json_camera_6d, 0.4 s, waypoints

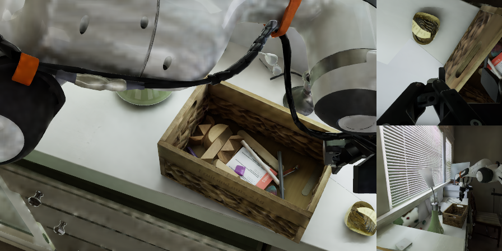R 272 70 827, -3 45 89, -100 -4 -1, 52. Camera 879, 0 -58 -82
{"arm": {"position": [0.272, 0.070, 0.827], "rotation": [-0.031, 0.894, -0.446, -0.999, -0.042, -0.015], "gripper": 0.052}}

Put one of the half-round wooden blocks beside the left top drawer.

{"arm": {"position": [0.146, 0.025, 0.870], "rotation": [0.509, 0.696, -0.506, -0.846, 0.297, -0.443], "gripper": 0.039}}
